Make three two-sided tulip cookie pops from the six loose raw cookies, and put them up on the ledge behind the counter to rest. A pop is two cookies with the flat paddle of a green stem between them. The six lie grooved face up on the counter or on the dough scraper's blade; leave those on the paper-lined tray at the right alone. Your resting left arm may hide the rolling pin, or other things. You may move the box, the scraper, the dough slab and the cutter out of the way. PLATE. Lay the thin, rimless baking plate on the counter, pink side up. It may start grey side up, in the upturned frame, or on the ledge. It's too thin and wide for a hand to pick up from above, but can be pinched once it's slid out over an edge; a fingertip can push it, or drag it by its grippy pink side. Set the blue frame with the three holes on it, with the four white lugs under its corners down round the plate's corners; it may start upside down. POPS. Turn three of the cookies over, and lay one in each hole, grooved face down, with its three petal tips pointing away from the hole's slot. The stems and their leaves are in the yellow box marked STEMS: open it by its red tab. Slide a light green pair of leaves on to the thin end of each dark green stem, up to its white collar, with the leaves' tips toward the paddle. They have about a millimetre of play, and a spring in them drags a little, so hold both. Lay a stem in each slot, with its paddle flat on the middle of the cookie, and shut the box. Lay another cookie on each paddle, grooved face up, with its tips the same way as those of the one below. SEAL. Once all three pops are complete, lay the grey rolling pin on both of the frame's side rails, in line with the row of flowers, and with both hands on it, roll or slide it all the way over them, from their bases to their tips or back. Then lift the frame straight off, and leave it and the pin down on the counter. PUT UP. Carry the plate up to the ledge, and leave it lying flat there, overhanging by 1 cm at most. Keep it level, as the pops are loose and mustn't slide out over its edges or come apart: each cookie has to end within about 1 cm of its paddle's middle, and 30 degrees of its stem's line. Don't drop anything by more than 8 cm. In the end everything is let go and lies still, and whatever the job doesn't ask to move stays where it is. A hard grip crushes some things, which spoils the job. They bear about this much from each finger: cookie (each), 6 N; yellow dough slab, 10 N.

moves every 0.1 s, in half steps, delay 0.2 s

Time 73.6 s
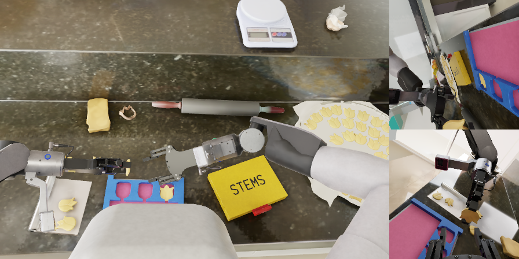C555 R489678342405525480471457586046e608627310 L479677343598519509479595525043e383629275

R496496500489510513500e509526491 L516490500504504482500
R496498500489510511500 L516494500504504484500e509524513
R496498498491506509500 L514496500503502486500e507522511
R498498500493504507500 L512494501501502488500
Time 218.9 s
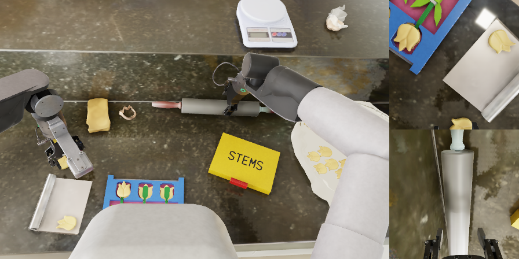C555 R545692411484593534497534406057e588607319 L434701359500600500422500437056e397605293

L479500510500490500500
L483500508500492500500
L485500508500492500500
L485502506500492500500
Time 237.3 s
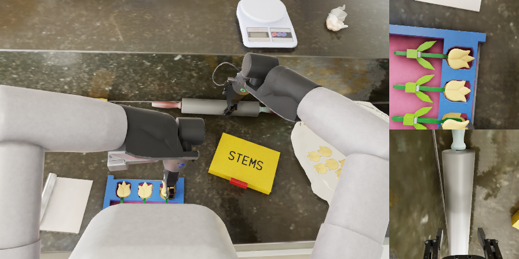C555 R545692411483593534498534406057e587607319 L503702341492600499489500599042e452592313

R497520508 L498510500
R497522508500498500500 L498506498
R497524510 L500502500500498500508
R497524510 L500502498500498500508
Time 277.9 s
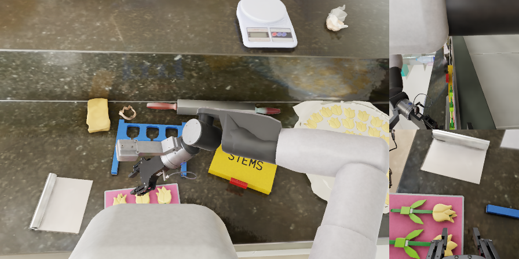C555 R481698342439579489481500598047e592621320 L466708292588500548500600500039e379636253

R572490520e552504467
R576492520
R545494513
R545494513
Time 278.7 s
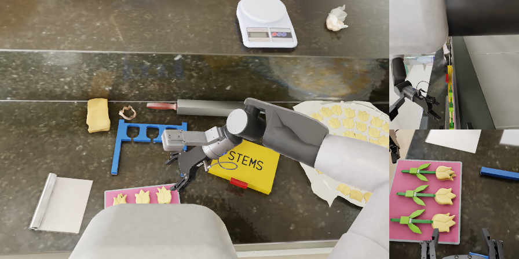C555 R506694347439579488481500598070e608619309 L466709292588500548500600500039e379636252

R561492515
R576492522e532512465
R547496515e520512478
R545494515
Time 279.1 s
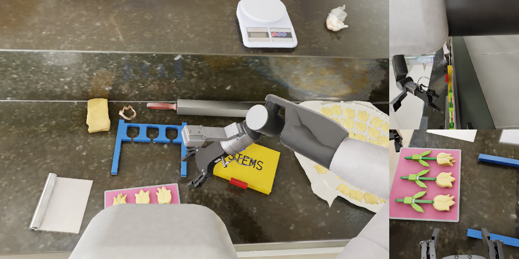C555 R517693350440579488481500598070e613619304 L466709292588500548500600500039e379636252

R559492514
R576490522
R549496513
R549496513
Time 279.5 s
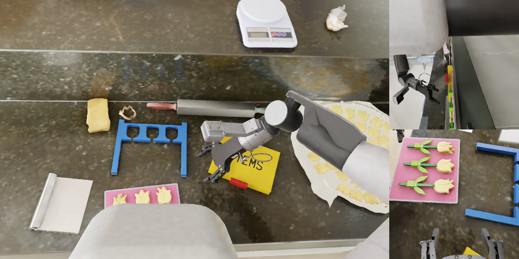C555 R528691352439579488481500598070e617620299 L466709292588500548500600500039e379636252

R561494515
R572492522
R549494515
R539496510
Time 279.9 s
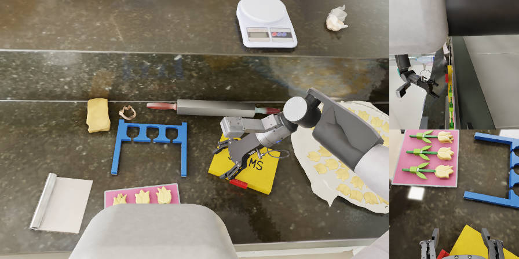C555 R539690355439578488481500598070e619621296 L466709292588500548500600500039e379636252

R537498508
R537498510
R531498509
R525498507
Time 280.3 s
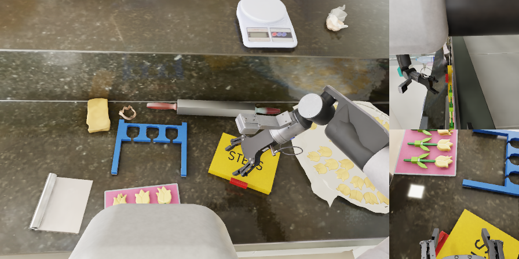C555 R546689357439578489481500598070e621621294 L466709292588500548500600500039e379636252

R522498504
R518498504
R518500504e498486500 Le499500490
R518500504e498484500 Le499500490
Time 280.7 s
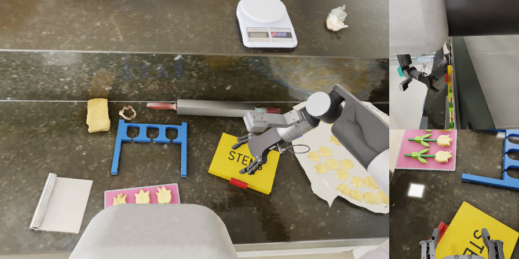C555 R550688358439578489482500598070e621621293 L466709292588500548500600500039e379636252

R517498506
R510498505
R506500503
hold
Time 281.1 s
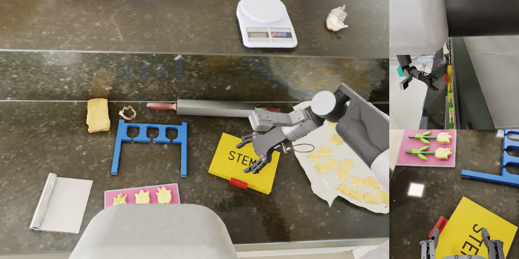C555 R553688358439579489482500598070e621619293 L466709292588500548500600500039e379636251

hold
hold
hold
R470506495500500500460
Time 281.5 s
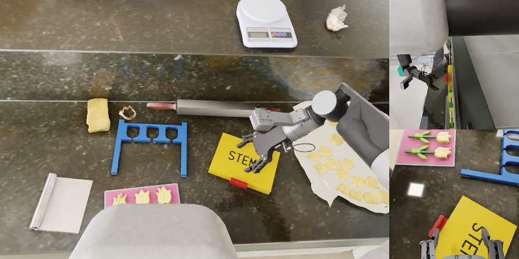C555 R554688359439579489482500598070e621619293 L466708292588500548500600500039e379636251

R441510490500500500460
R429514484498498500460
R431514485498498500461
R429514484500500500473
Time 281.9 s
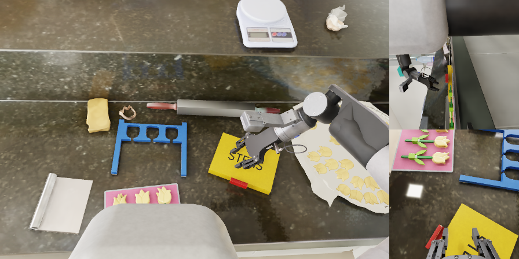C555 R547689358439579490483499598033e620618294 L466709292588500548500600500039e379636251

R429514484500500500489
R429514484
R427514484
R429512484
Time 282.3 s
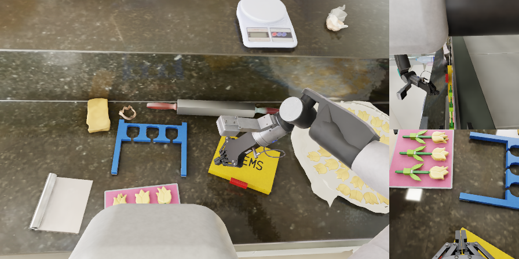C555 R533692356439579490484500599000e617618299 L466709292588500548500600500039e379636251

R429512484
R427514484
R429514482
R429514484500500500500e473520529
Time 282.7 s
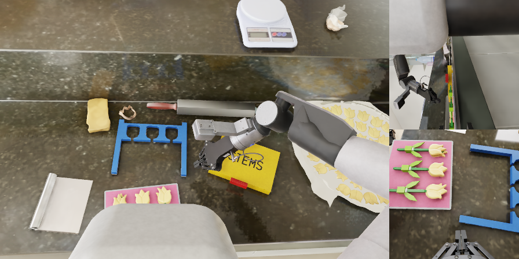C555 R519694354439579490484499599000e612618304 L466709292588500548500600500039e379636251

R427514484e471522531
R427514482
R429514482
R429514484
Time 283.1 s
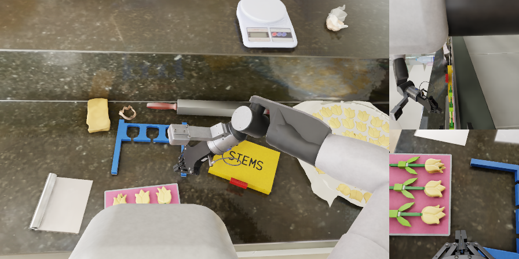C555 R505697352439579491484499599000e606621310 L466709292588500548500600500039e379636251

R435512487
R459508492
R466506494e480518514
R468508497500502500500e481520512
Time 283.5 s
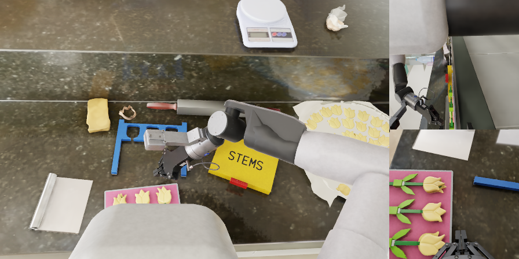C555 R493699349439579490484499599000e599623316 L466709292588500548500600500039e379636251

R465506492
R473506493
R478504496
R482504498
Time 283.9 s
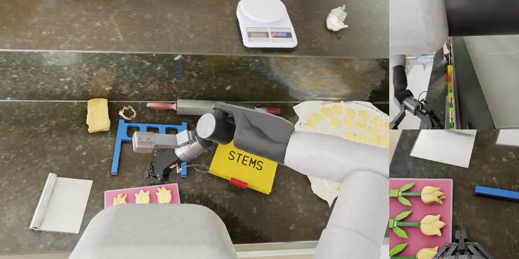C555 R487700348439579491484499599000e596625318 L466709292588500548500600500039e379636251

R484504498
R486502499
R486502497
R486502499
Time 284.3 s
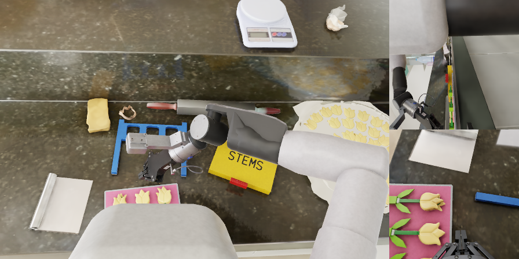C555 R483701348439579491484499599000e593626320 L466709292588500548500600500039e379636251

R490502499
hold
hold
hold
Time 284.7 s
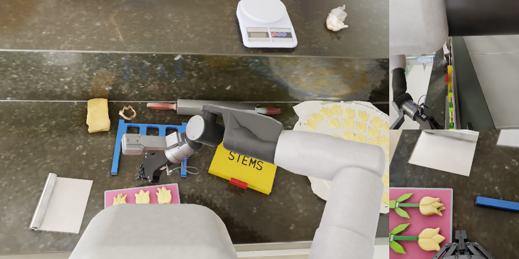C555 R481701347439579491484499599000e591626320 L466709292588500548500600500039e379636251

hold
R490512499 L502500500
R480522496 L504500500500498500500
R475528491498502500500
R475530493
R485524494
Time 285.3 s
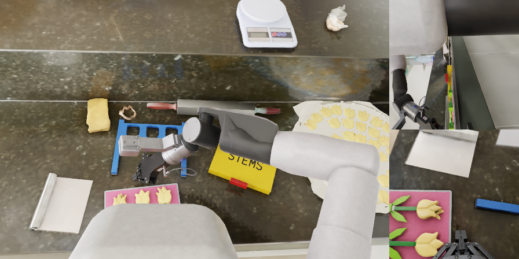C555 R479704347439579491485499599000e590628321 L466709292588500548500600500039e379636251

R494518495
R500518498
R502518498
R503512490
